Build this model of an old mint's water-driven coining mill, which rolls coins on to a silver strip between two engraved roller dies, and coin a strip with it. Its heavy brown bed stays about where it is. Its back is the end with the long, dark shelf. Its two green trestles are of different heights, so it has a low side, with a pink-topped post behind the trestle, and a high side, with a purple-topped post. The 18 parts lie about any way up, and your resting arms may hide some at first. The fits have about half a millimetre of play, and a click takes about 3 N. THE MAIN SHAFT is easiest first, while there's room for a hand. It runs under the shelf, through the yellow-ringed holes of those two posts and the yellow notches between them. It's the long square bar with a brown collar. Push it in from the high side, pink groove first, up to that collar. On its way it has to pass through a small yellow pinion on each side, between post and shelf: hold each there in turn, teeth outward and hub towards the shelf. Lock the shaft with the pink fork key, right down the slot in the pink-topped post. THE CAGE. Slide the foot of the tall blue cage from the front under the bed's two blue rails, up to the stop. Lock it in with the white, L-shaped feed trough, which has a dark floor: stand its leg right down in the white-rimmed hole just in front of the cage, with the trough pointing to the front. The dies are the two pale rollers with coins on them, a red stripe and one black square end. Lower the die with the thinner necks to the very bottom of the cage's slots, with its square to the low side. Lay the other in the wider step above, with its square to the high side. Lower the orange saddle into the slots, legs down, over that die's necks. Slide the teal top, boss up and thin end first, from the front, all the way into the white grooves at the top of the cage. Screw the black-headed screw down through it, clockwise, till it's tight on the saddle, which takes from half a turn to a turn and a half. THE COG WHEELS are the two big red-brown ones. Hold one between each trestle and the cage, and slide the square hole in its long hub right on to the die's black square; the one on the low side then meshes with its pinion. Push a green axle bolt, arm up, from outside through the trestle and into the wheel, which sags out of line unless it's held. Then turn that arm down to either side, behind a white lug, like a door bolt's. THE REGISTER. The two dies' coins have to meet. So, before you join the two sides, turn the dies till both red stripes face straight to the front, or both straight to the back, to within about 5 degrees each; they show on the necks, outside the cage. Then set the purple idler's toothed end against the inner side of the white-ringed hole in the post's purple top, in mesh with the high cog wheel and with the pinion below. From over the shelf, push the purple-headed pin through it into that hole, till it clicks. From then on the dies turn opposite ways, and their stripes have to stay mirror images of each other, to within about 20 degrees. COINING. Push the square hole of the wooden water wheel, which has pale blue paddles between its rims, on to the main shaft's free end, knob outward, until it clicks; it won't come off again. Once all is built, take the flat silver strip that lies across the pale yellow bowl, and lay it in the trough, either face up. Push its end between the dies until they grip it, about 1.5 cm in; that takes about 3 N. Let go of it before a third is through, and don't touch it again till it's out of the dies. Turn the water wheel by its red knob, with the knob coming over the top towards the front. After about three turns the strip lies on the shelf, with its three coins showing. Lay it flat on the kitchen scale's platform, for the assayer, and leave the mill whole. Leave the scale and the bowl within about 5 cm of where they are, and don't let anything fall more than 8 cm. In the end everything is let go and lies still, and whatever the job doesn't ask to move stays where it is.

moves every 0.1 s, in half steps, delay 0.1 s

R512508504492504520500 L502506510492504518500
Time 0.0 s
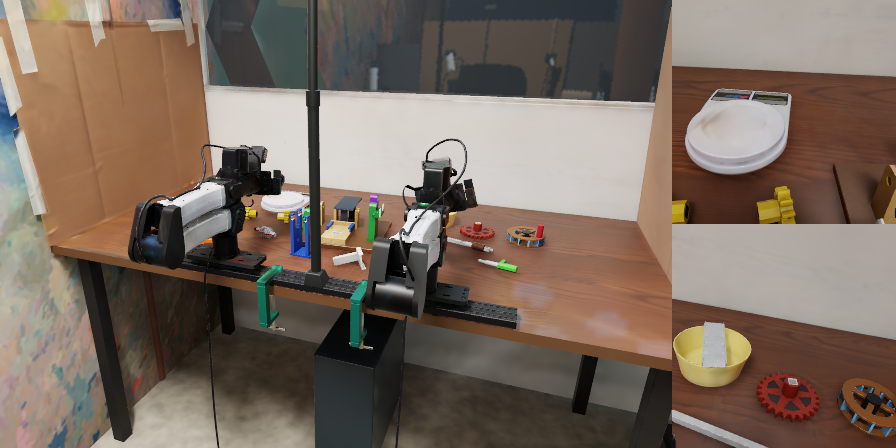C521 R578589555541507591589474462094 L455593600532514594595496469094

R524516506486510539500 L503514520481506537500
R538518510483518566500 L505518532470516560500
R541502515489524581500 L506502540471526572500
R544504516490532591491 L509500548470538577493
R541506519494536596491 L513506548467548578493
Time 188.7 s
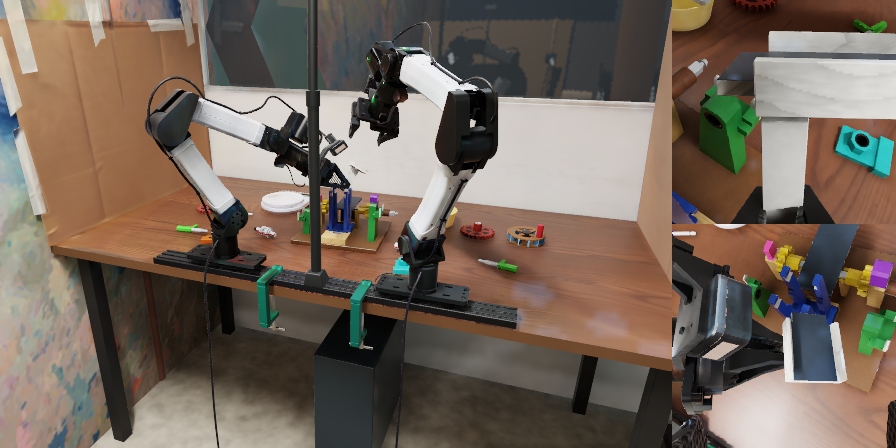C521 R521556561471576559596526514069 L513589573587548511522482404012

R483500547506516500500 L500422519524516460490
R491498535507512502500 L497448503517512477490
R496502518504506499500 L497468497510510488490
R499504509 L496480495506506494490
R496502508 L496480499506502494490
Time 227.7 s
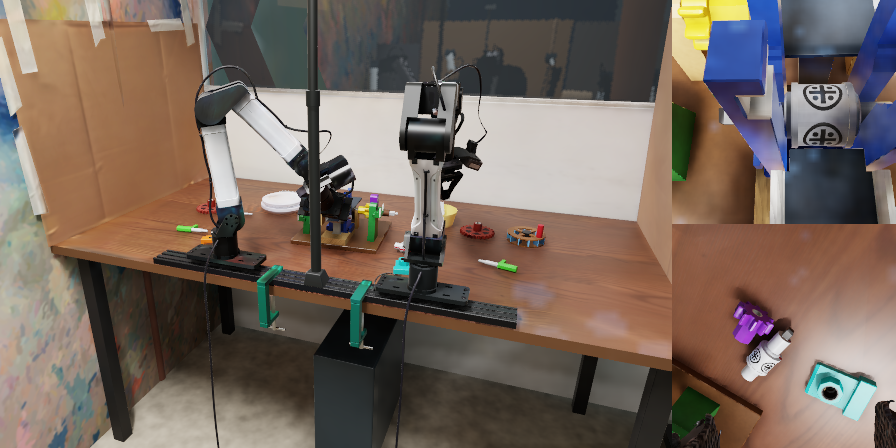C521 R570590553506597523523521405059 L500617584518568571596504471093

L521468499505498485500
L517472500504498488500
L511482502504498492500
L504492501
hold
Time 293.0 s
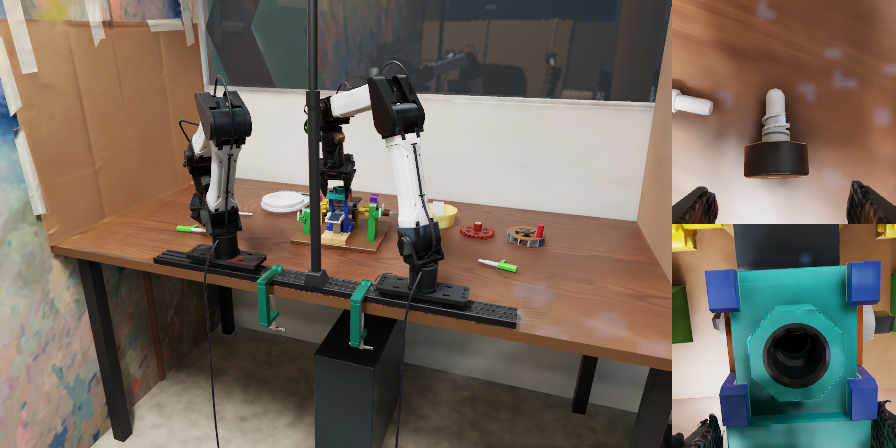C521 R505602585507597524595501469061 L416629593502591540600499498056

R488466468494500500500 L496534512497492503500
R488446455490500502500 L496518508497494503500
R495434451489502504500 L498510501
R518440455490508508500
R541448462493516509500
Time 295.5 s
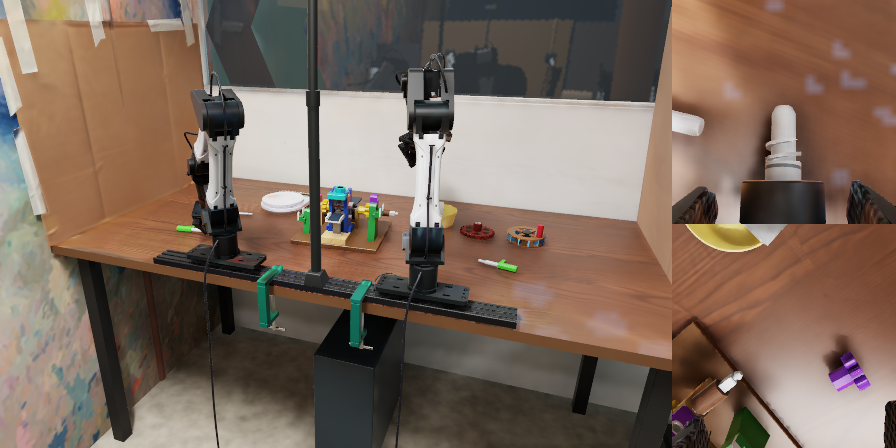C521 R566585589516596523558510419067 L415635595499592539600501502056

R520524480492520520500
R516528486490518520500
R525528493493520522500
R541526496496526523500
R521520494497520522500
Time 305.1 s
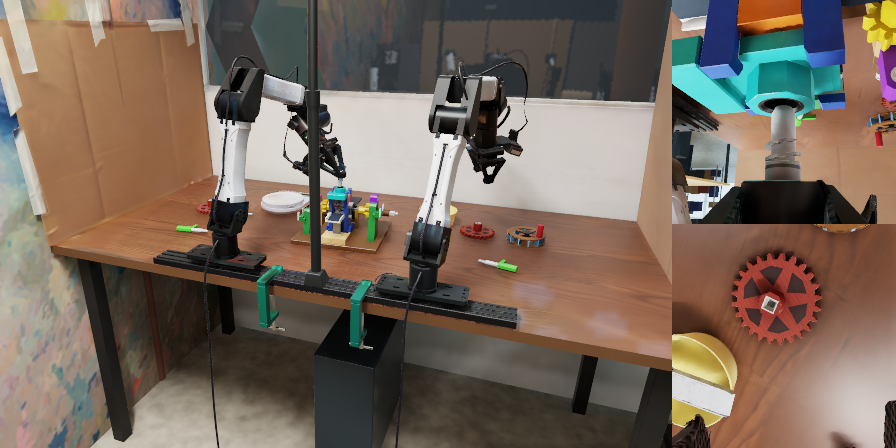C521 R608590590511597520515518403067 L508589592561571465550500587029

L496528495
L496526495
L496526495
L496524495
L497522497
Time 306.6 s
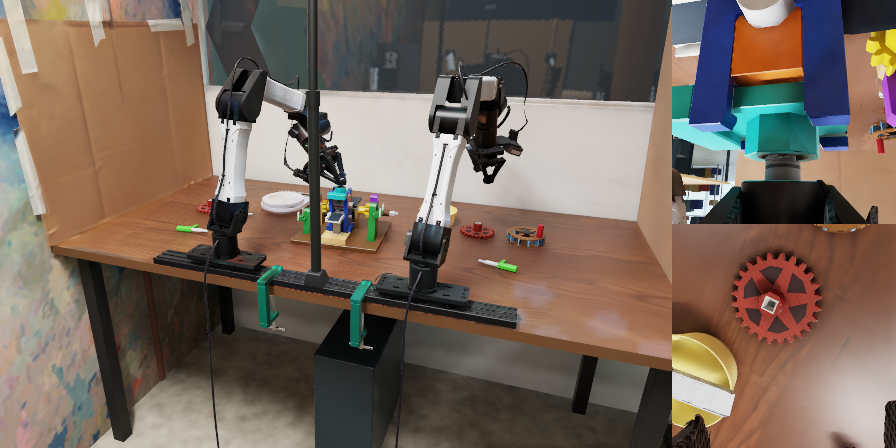C521 R608590590511597520515518403067 L508594592561571465550500587029

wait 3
L497502499503502501517
L497500499503502501517
L499500498502502499514
L504494499
L506492498
L506492498
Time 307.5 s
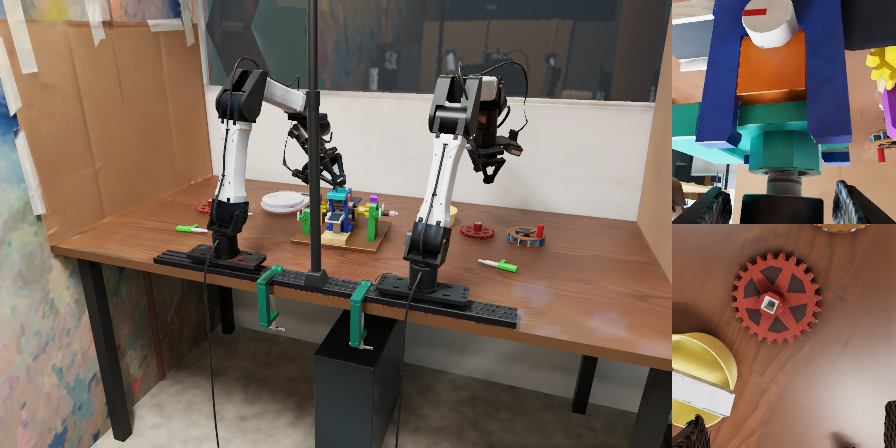C521 R608590590511597520515518403067 L507595592559573466550501587045

L495480504
L487470511499498496500
L481460518
L482450526504500494500
L490460520506502494500
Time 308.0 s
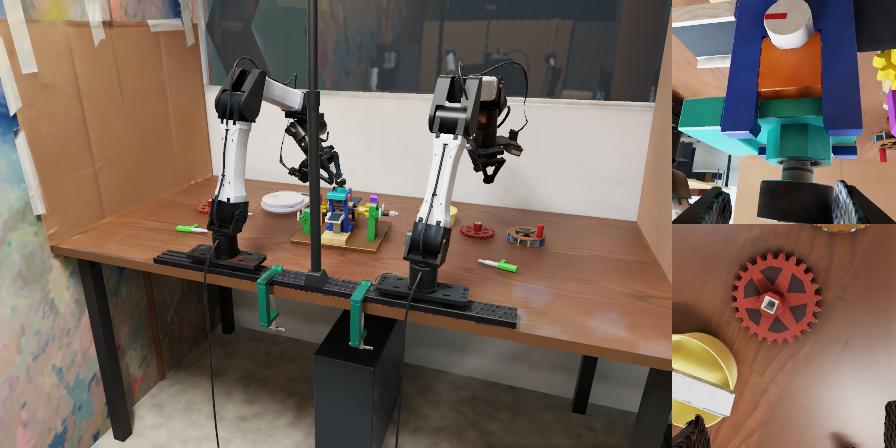C521 R608590590511597520515518403067 L504593592559573464549503587045

L500472519508502493500
L504484511504500494500
L504484511
L503486509
L504486511
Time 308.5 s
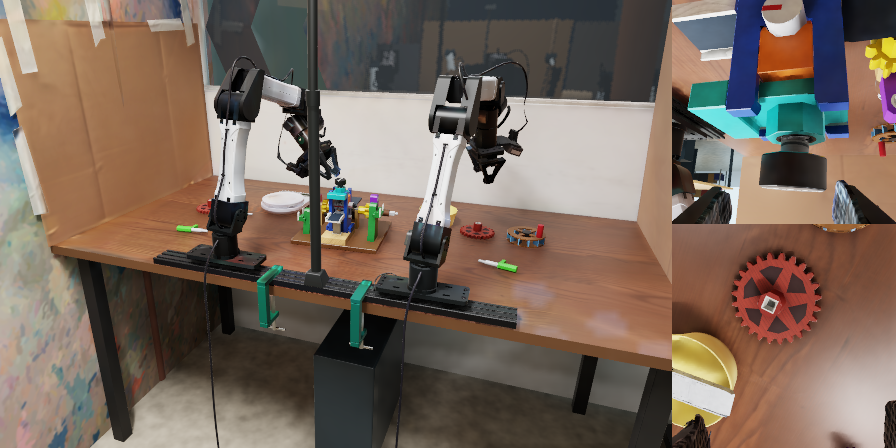C521 R608590590511597520515518403067 L503591594559572465550501586045

L503488509
L502490506
hold
hold
hold
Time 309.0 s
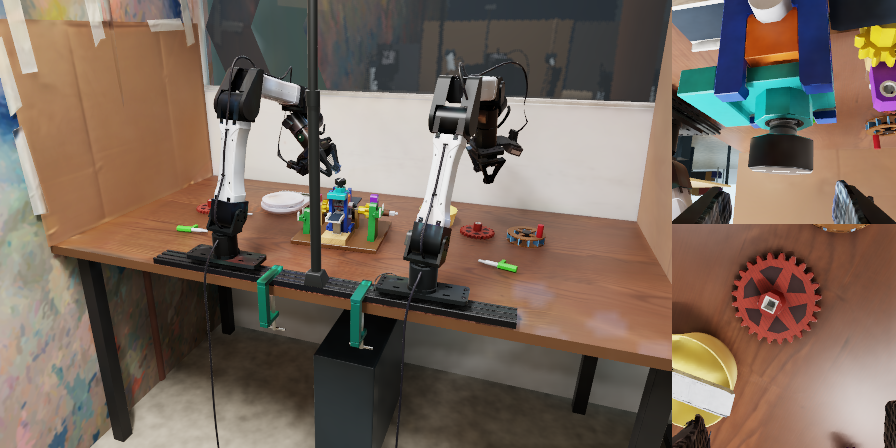C521 R608590590511597520515518403067 L503589595561572466550499587045

hold
L505492496510504516500
L508482493522506530500
L512484491540508552500
L510492488550506569500
L502506495558498573505
L495520508564492571505
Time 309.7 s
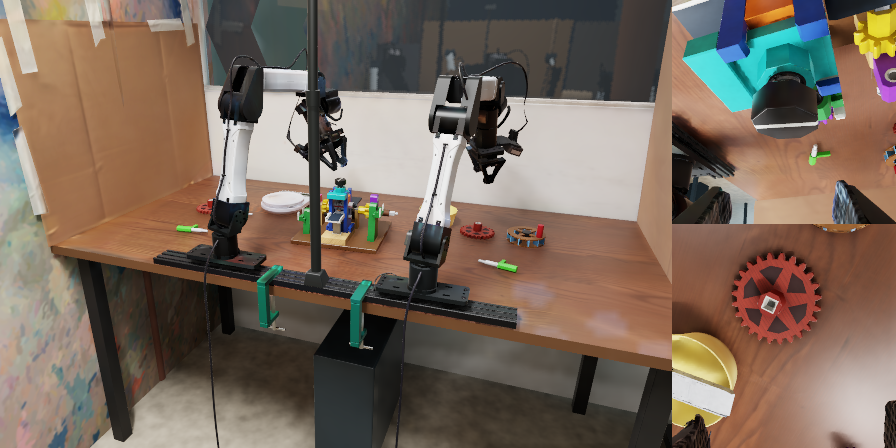C521 R608590590511597520515518403067 L508583591541588476558495581046

L485540518556488561500
L485548524549486548500
L484550525528488543500
L482556519507490542500
L486554516500492534500
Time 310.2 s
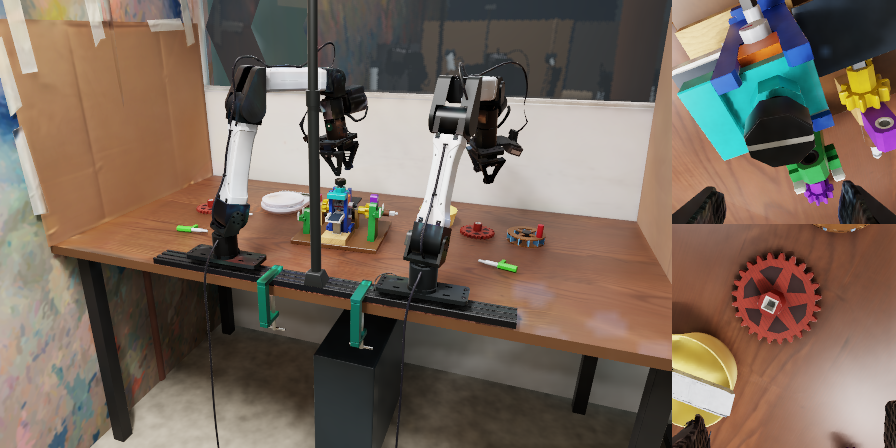C521 R608590590511597520515518403067 L509588591514599500559492580049

L498544513501496521500
L499524509507498512500
L500514506507498508500
L500512506505498509500
L499512504505498509500
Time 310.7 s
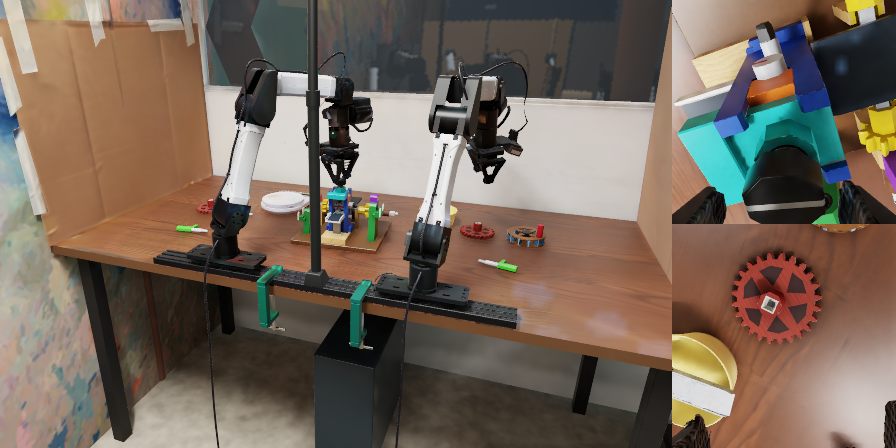C521 R608590590511597520515518403067 L508593592504600498558499581049

L499512504505498509500
L499512504505498509500
L499512503505500507500
L499508503
hold
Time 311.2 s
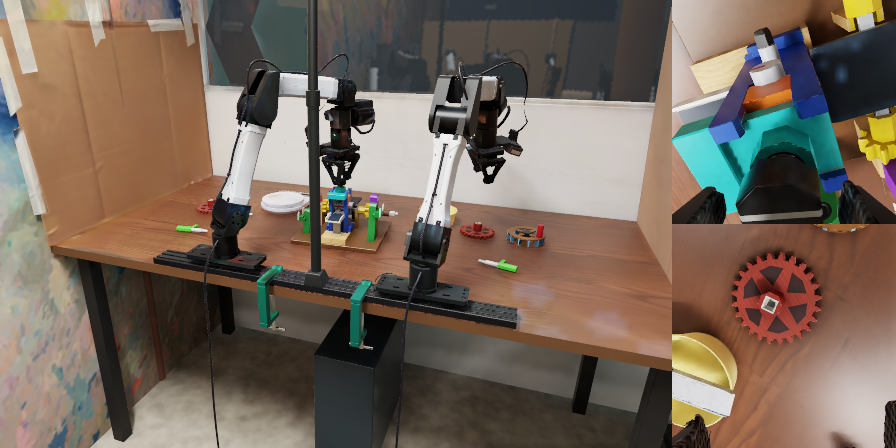C521 R608590590511597520515518403067 L508594592501600500558499581049

hold
hold
L499502498
L499502496
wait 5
L499502498498500501495
L499502498498500501495
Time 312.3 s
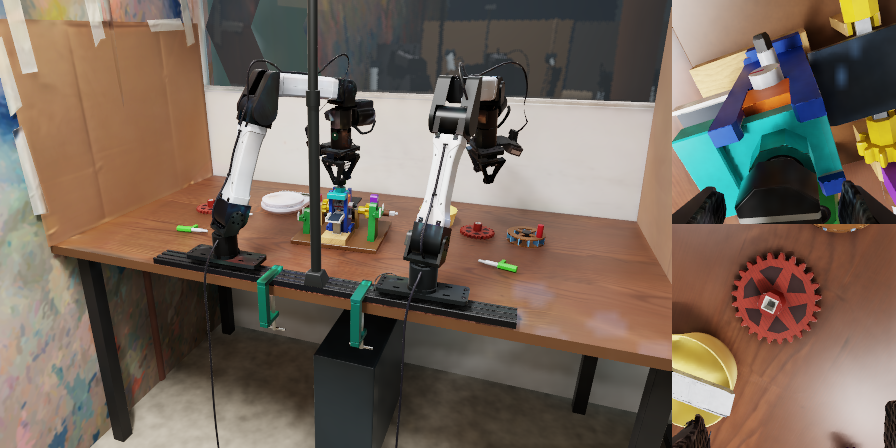C521 R608590590511597520515518403067 L507594592501600501558499581048

L500502500498500501494
L500502500499500498494
L500502500499500498494
L499500498498500501494
L502498499499500498494
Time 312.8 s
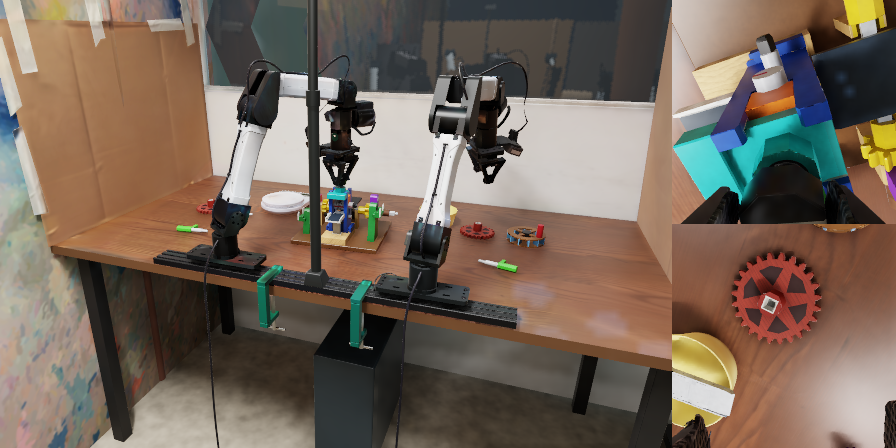C521 R608590590511597520515518403067 L507595592500600500558500581037

L503496501501500497494
L503498501499500498494
L500498500499500498494
L502498499499500498495
L502498499500500500495
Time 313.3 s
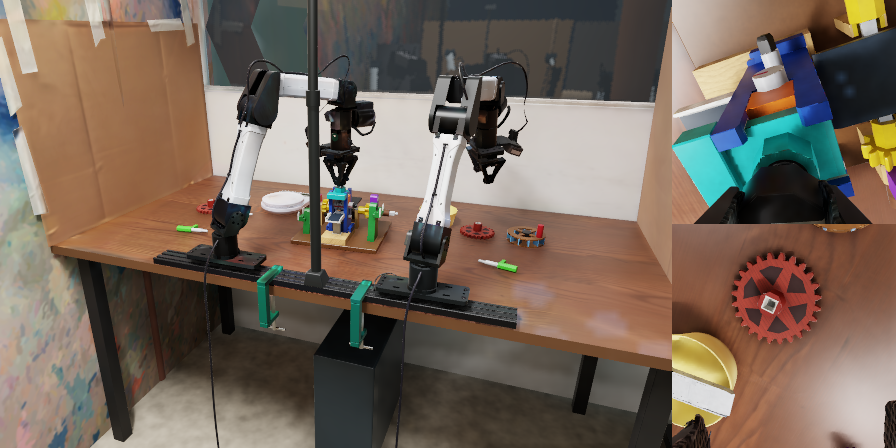C521 R608590590511597520515518403067 L507595592500600500558500581031

L502498499500500500507
hold
hold
hold
hold
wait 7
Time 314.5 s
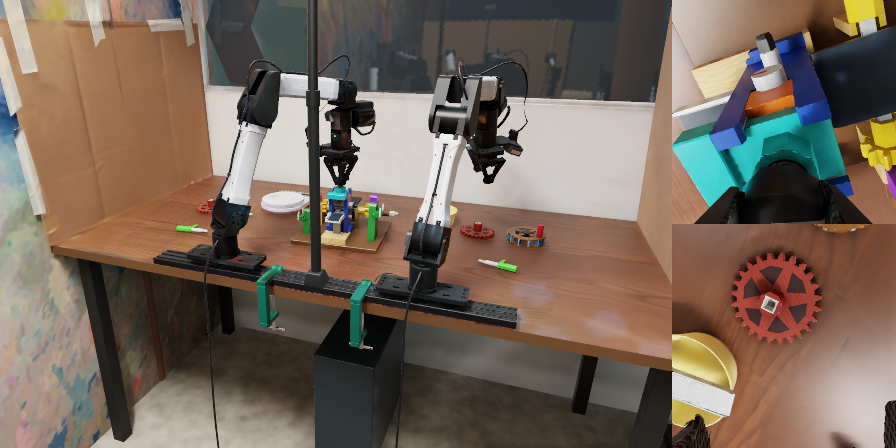C521 R608590590511597520515518403067 L507595592500600500558500581031

hold
L499500503502544499500
L499502504502590499500
L497502503503628501500
L499502503503648501500
L499502503503658501500
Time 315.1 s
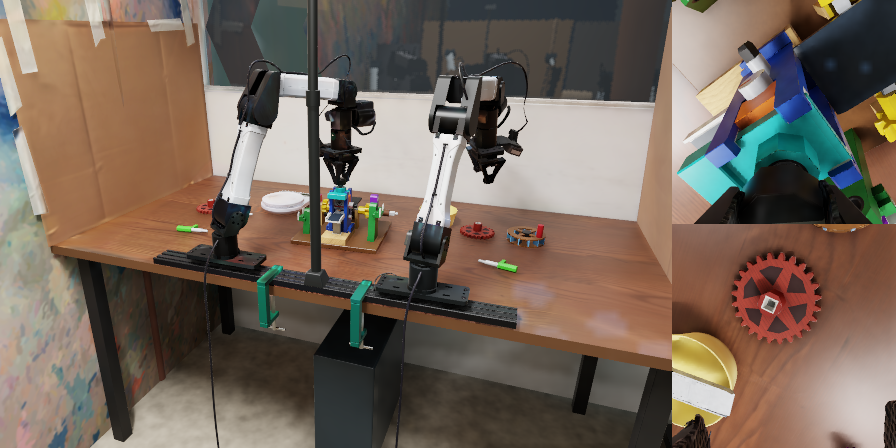C521 R608590590511597520515518403067 L507595592500600500584500554031

L498504501501662502500
L499504503503664501500
L499504503503666501500
L498506501503666501500
L500506500503666501500
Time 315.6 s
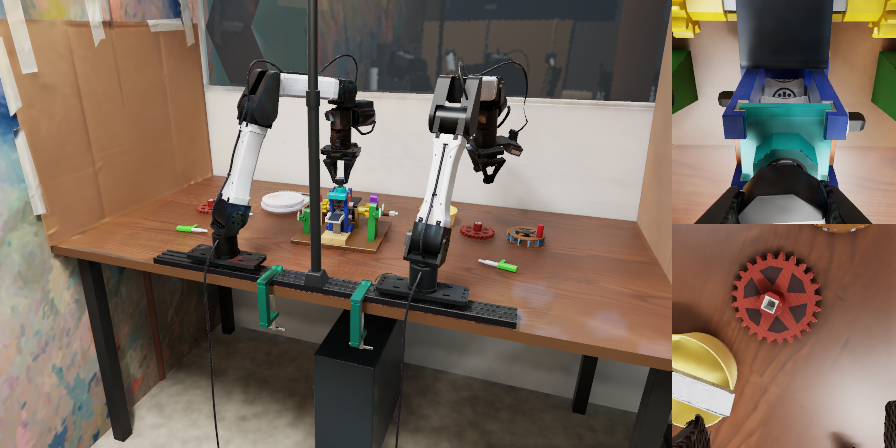C521 R608590590511597520515518403067 L507595592500600500593500462031

L500506500501666502500
L500506500501666502500
L500506500501666502500
L500506500503666501500
L499506498503666501500
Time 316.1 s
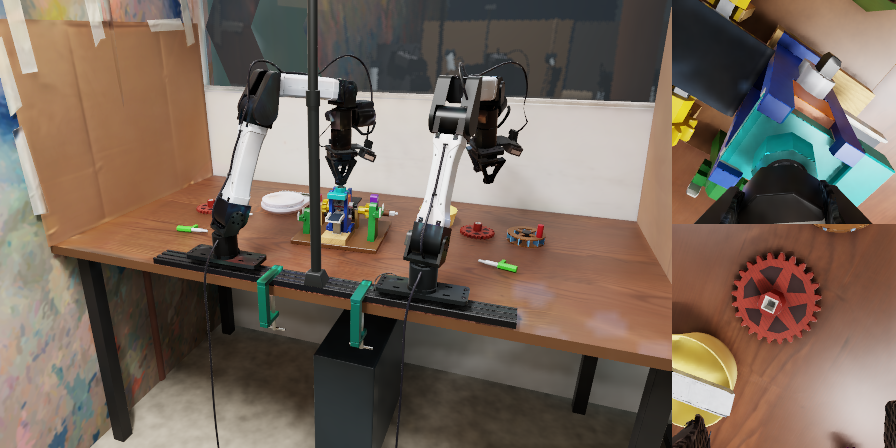C521 R608590590511597520515518403067 L507595593499600501520501402031

L499506498501666502500
L497506497501666502500
L497506497501668502500
L497506497501668502500
L497508497501666502500
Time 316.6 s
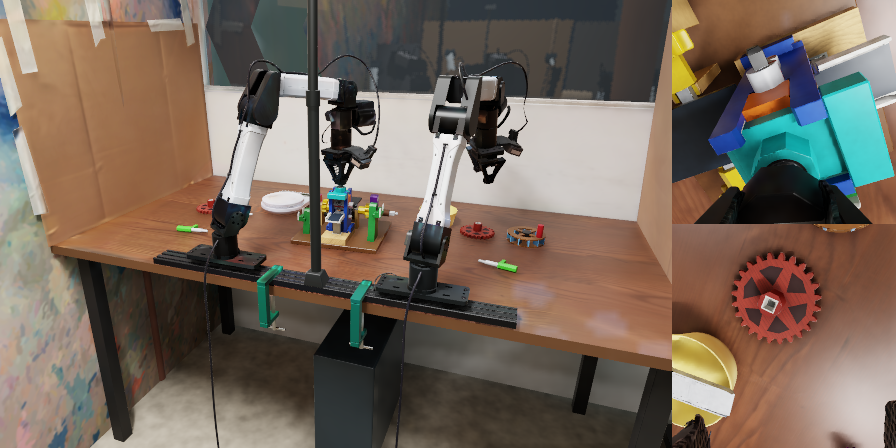C521 R608590590511597520515518403067 L508595593500600501430500429031

L497508497501622502515
L497508497500576500515
L494508496498540501508
L492508495499520503500
L492508495499512503500
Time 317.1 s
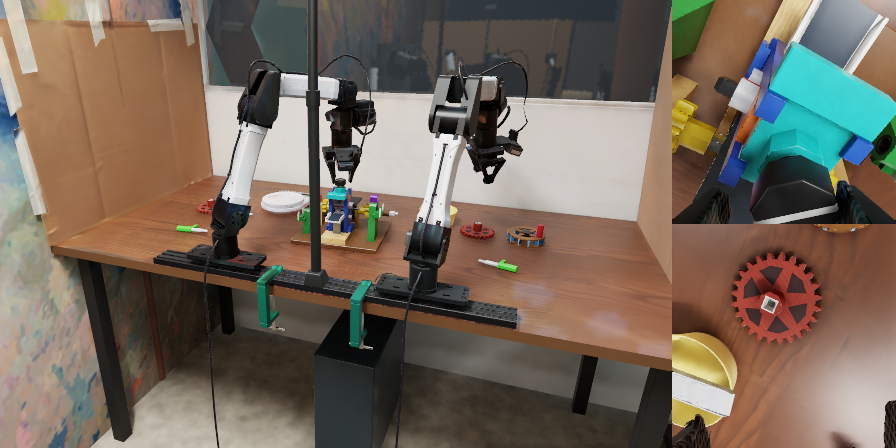C521 R608590590511597520515518403067 L508595593501600502402501480045

L492508495498508501500
L492506495496460501500
L492500495496412501500
L494496496497372499500
L497496499497350499500
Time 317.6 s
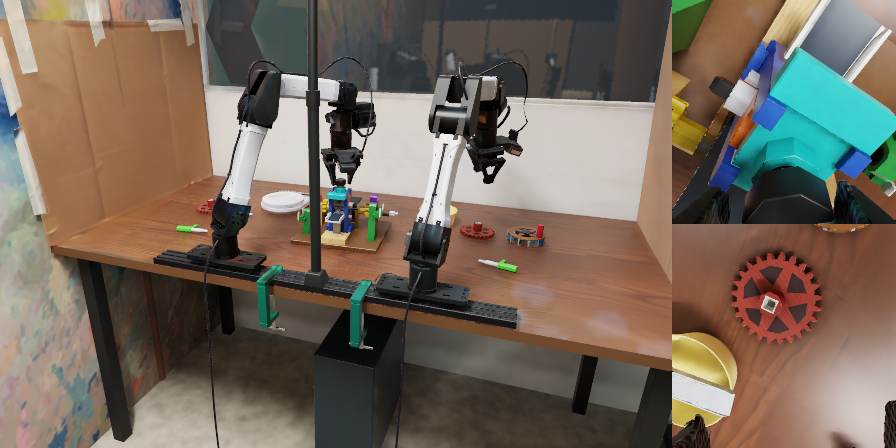C521 R608590590511597520515518403067 L508596593500600501407500464045

L497496497497340499500
L497496499499334498500
L499496498499332498500
L497496497497332499500
L497496497497332499500
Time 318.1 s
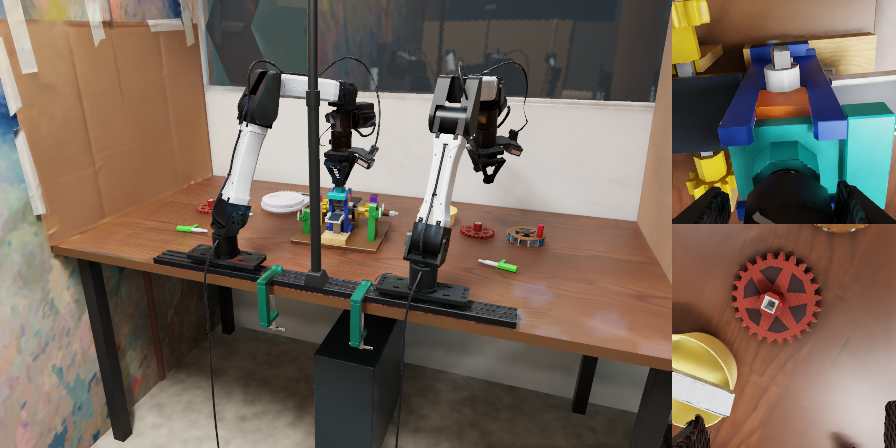C521 R608590590511597520515518403067 L508596593500600501473501404045

L499496498497332499500
L499496498497332499500
L499496498499332498500
L500496500499330498500
L497496499497330499500
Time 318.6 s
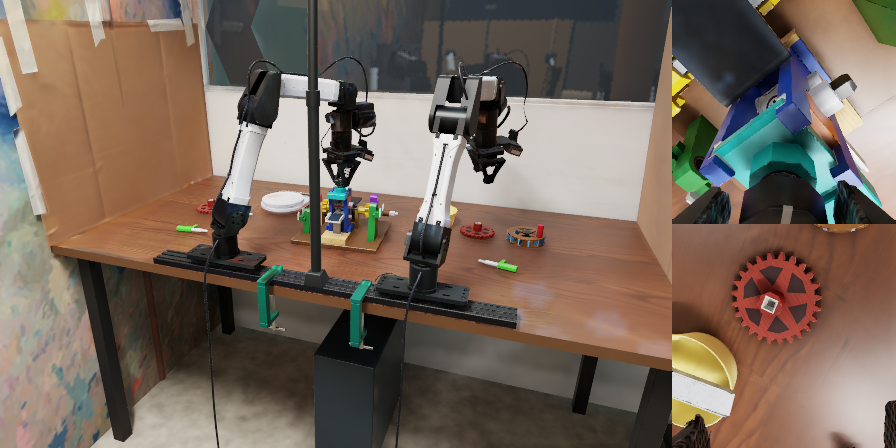C521 R608590590511597520515518403067 L508596593500600500564500423045

L497496499497330499500
L497496499497332499500
L496496501498376501500
L494496502500422500500
L497496503501456502500
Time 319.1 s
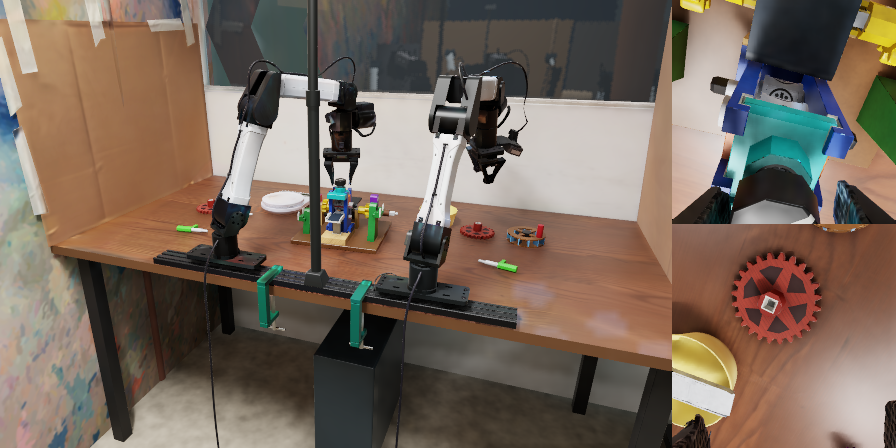C521 R608590590511597520515518403067 L508596592501600499600499501045

L494496502501474502500
L495496504503484501500
L497496503503488501500
L495496504503492501500
L497496503
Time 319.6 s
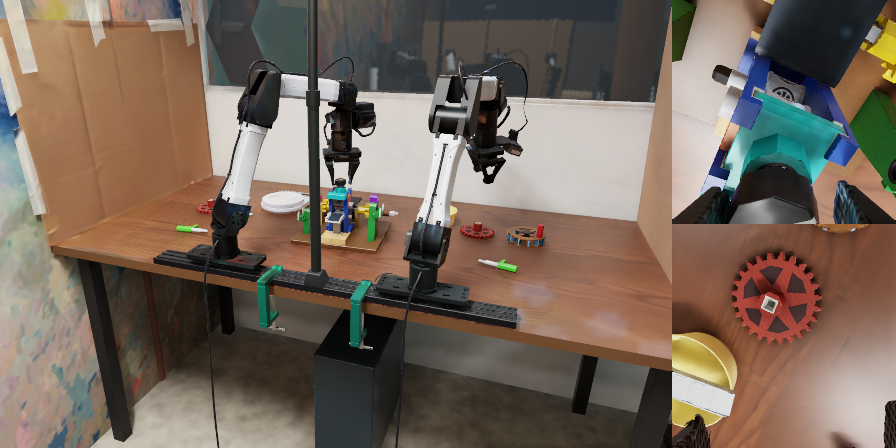C521 R608590590511597520515518403067 L508596592501600499599499515045

L497496503
L497496503
L497496503
L497496503
L499496503
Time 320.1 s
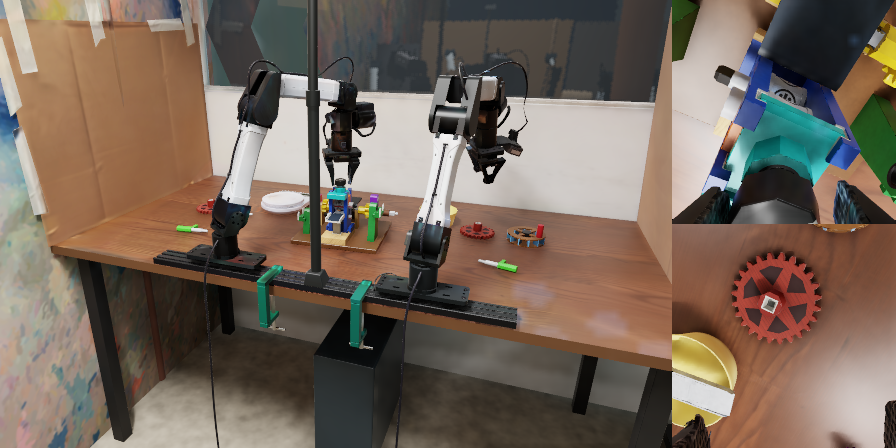C521 R608590590511597520515518403067 L508596592501600500599499517046

hold
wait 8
L500496500499500498495
L500498500499500498495
L502498499499500498494
L502498499499500498494
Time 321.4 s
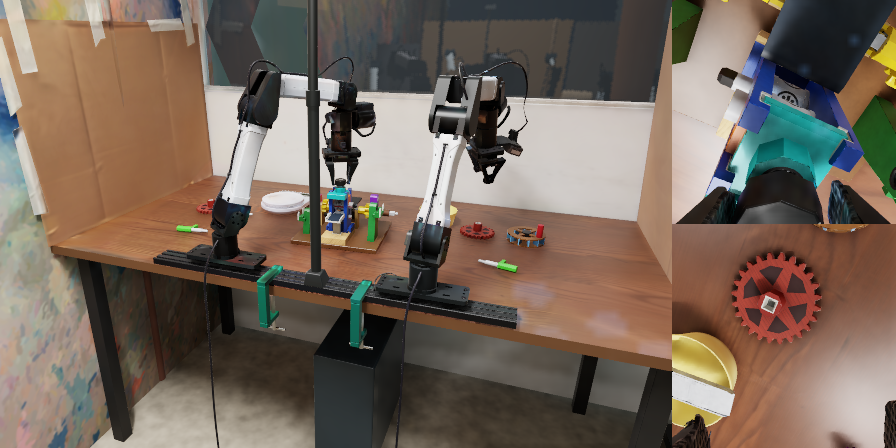C521 R608590590511597520515518403067 L507596593500600500599500517040

L502498499499500498494
L502498499499500498494
L502498499499500498494
L502500499500500500494
L502500499500500500495
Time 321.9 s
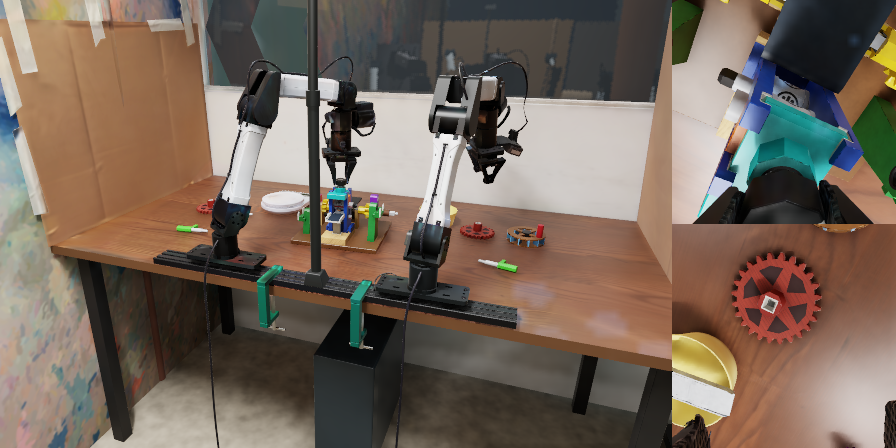C521 R608590590511597520515518403067 L507596593500600500599500517032

L502500499500500500495
L502500499500500500507
hold
hold
hold
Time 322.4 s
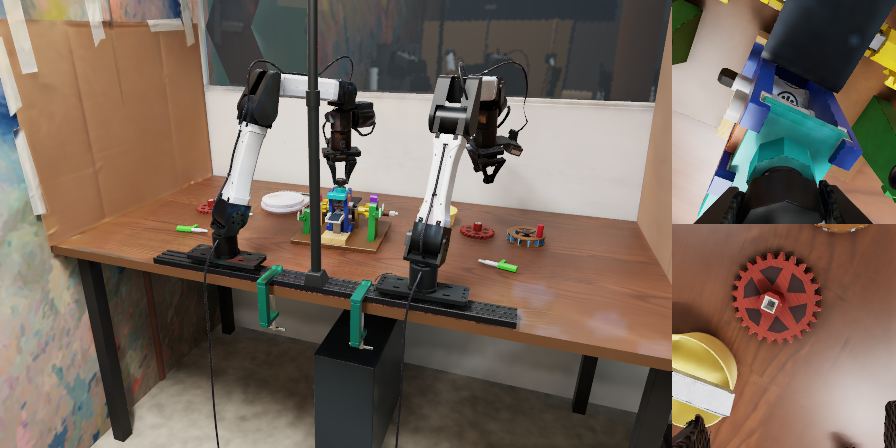C521 R608590590511597520515518403067 L507596593500600500599500517032

L502502499500546500500
L503502501502592499500
L502502499502630499500
L499504498501650502500
L499504498503658501500
L499504498503662501500
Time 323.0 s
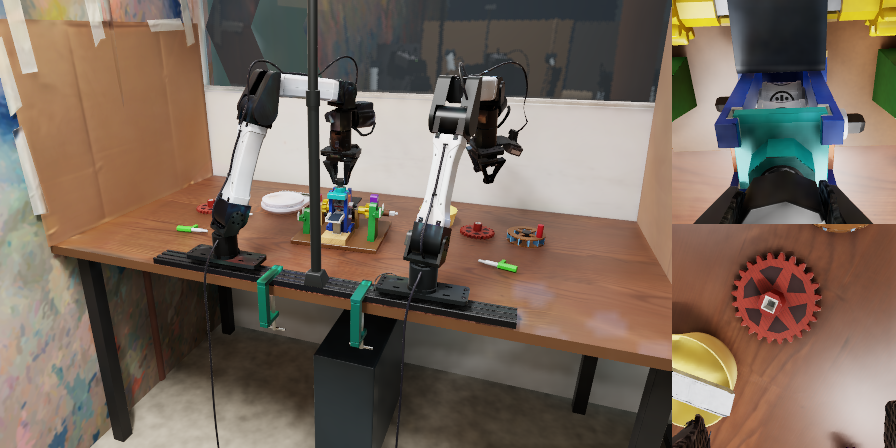C521 R608590590511597520515518403067 L507596593500600500591500459032

L499504498503664501500
L499504498503666503500
L499504498503666503500
L499504498503666503500
L499504498503666503500
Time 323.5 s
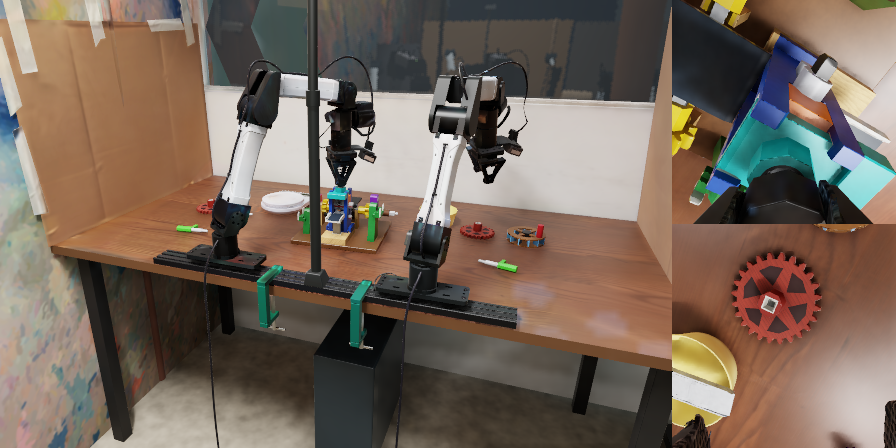C521 R608590590511597520515518403067 L507596593500600500516500401032

L499504498503666503500
L499504498503668503500
L499504496503668503500
L499504496503622501500
L497504497501574502500
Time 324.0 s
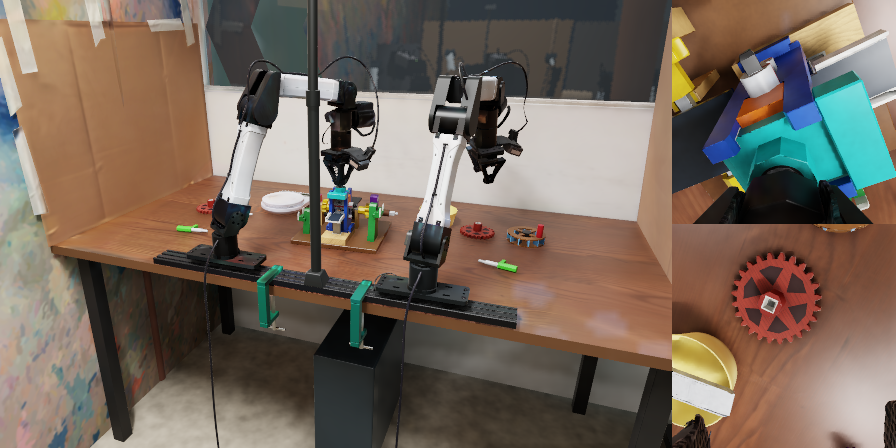C521 R608590590511597520515518403067 L507596593500600501427500432032

L497504497501538502500
L499504496500520500500
L499504496500510500500
L499504496500506500500
L499504496
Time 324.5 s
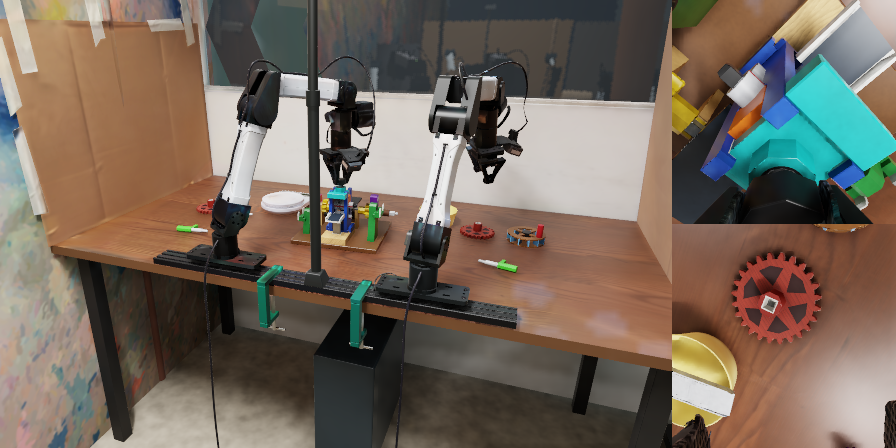C521 R608590590511597520515518403067 L507596593500600501413500451032

L497504497
L497504497
L499504496
L499504498
hold
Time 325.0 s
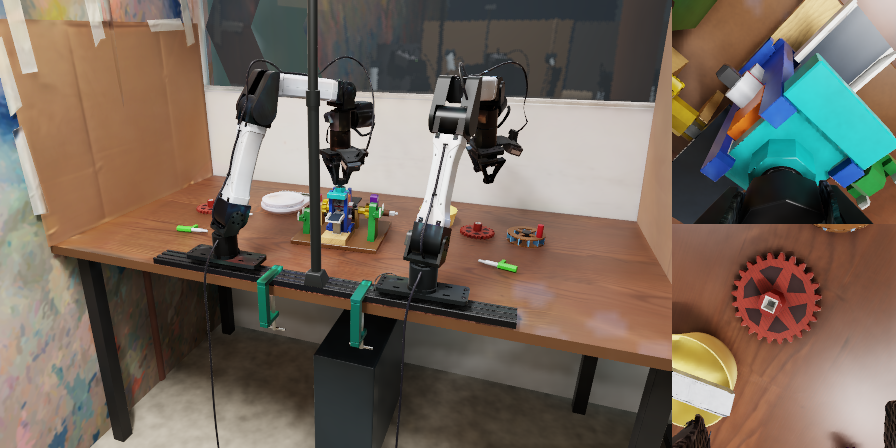C521 R608590590511597520515518403067 L507596593500600501412501452032

hold
L499502498499500503516
L499502498499500503517
L500502500498500501509
hold
hold
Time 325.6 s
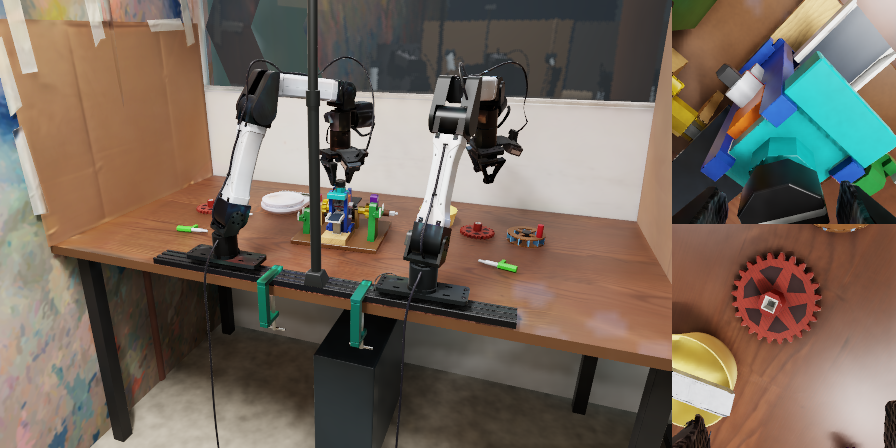C521 R608590590511597520515518403067 L507596593500600501412501452048

hold
L499490498500500500500
L497480497501500497500
L500474500507500491500
L505470502513500483500
L499466498516500479500
L494472494514500480500
L492482495510498486500
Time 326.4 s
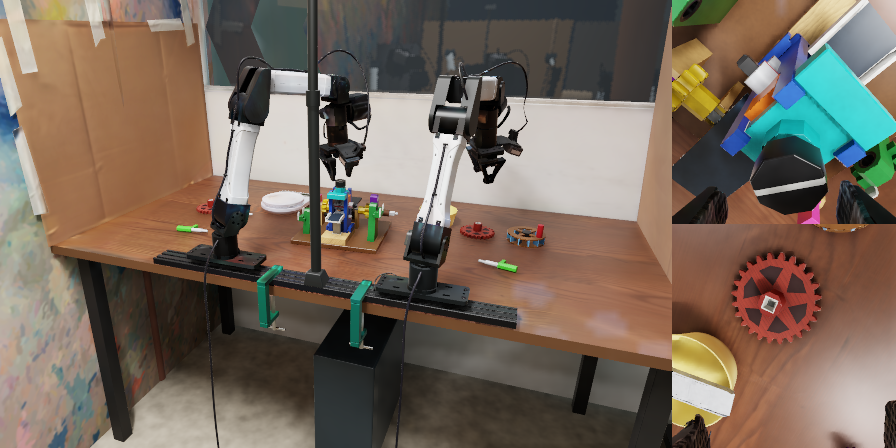C521 R608590590511597520515518403067 L507591593509599507413511453048

L494488496507498489500
L496498495504500494500
L497502497
L497504497
hold
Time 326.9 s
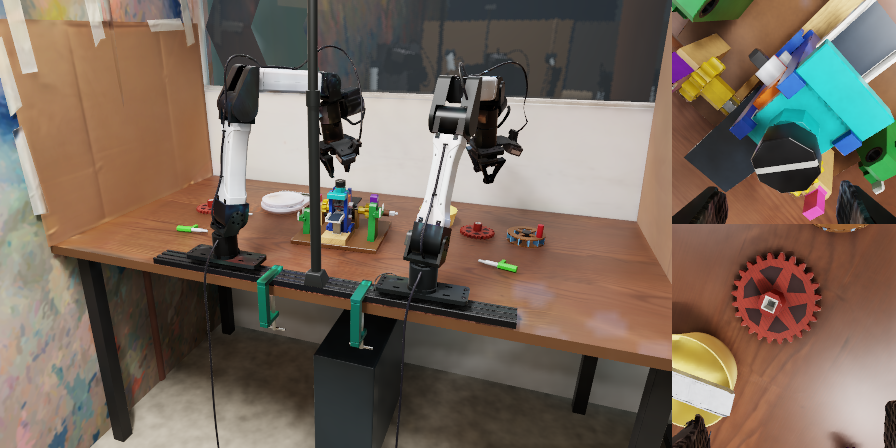C521 R608590590511597520515518403067 L507589592515598512413519454048

hold
hold
hold
hold
hold
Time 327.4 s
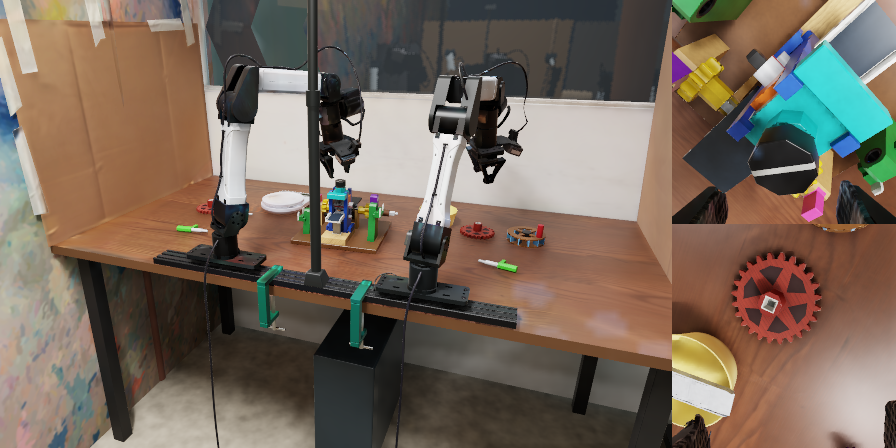C521 R608590590511597520515518403067 L506589592515598512413519454048

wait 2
L500504500495492504500
L502508499492484507500
L504514501488472513500
L511520507485462516500
L514524510483458517500
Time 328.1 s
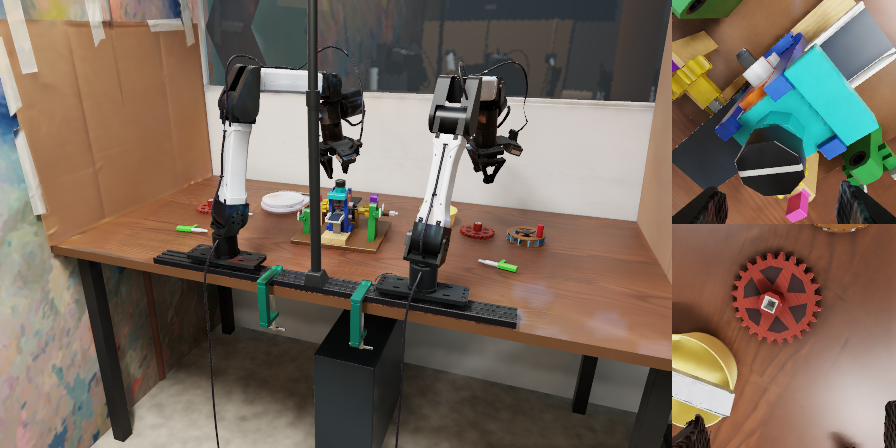C521 R608590590511597520515518403067 L505590591511599509417514446048

L512522510485458516500
L512518509490466512500
L510514509491472510500
L509516507494482506500
L512520510496488501500
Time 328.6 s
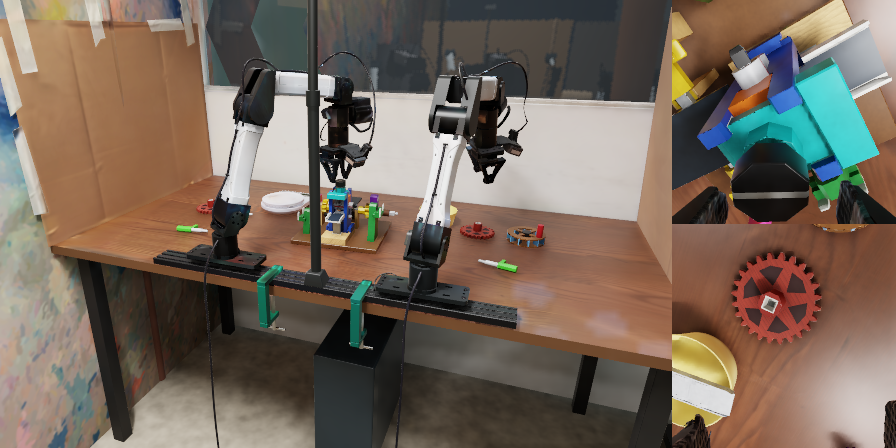C521 R608590590511597520515518403067 L506593592501600502429502430048

L512520509498492501500
L508518505
L505518502497496503500
L504518501495498504500
L503520501495498504500
